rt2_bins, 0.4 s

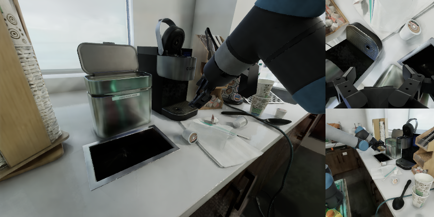R 536 154 190, 66 -19 -72, -40 73 -56, 85. Camera 264 484 324, 73 -53 -42, -57 -82 5

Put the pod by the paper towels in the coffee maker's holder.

0 93 135 86 169 116 83 0
